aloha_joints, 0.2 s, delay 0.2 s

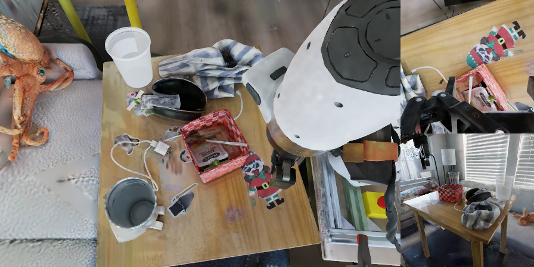R joints 2 -29 23 -128 -1 93 30, 337 151 207, -7 -24 -97, 12 96 -25, 88. Camera 461 357 649, 3 -45 -89, -100 -7 0
[0.041, -0.505, 0.408, -2.234, -0.015, 1.619, 0.523, 0.99]

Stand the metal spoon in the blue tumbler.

[0.020, -0.494, 0.339, -2.308, 0.006, 1.765, 0.489, 0.74]
